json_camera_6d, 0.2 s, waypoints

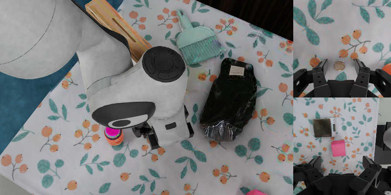R 295 187 440, -3 41 91, -52 77 -36, 85. L 31 84 793, 1 42 91, -95 29 -12, 55. Camera 779, -1 -40 -91
{"right": {"position": [0.295, 0.187, 0.440], "rotation": [0.852, 0.487, -0.193, -0.523, 0.771, -0.365], "gripper": 0.085}, "left": {"position": [0.031, 0.084, 0.793], "rotation": [0.312, 0.860, -0.403, -0.950, 0.287, -0.123], "gripper": 0.055}}

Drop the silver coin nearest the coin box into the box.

{"right": {"position": [0.295, 0.187, 0.440], "rotation": [0.852, 0.487, -0.193, -0.523, 0.771, -0.365], "gripper": 0.085}, "left": {"position": [0.033, 0.082, 0.795], "rotation": [0.308, 0.862, -0.402, -0.951, 0.283, -0.122], "gripper": 0.055}}
